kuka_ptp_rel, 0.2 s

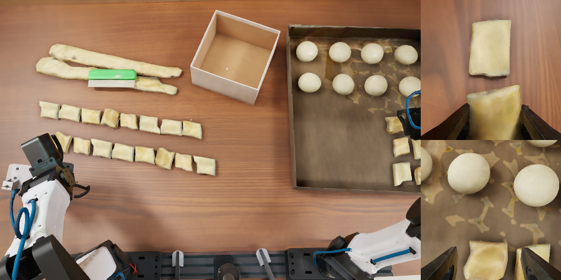R joints -44 104 64 -22 -30 -45, 353 -478 86, 63 8 -77, 13 -99 0, 52. L joints 28 77 30 -23 -23 -52, 196 422 46, 11 48 -87, 99 -13 6, 37. Camera 38 27 919, 29 0 -96, -2 -100 -1

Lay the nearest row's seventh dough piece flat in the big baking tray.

R: GRIP(53.0)
L: PTP_REL {A1 0.01, A2 -0.03, A3 0.06, A4 -0.13, A5 0.00, A6 -0.01}
L: GRIP(35.5)
